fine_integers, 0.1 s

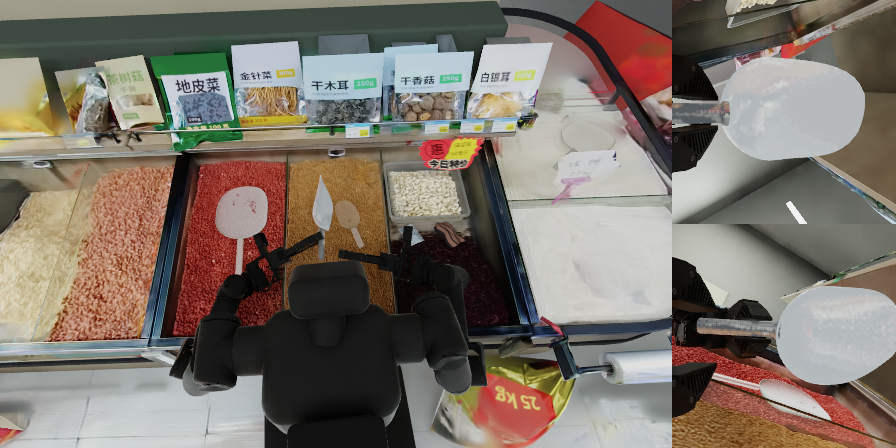R 354 -61 189, 29 95 -3, 44 -17 -88, 49. L 408 10 214, 30 -91 28, -41 14 90, 24. Camera -195 -9 1281, 52 -3 -85, -8 -100 -1
35397,-6086,18865,-16325,-1592,-6121,4916,40814,987,21400,13068,-234,5705,2434

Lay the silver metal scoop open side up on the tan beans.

35467,-3663,20275,-15475,-1108,-5911,4788,41344,1651,22407,12149,122,5599,44
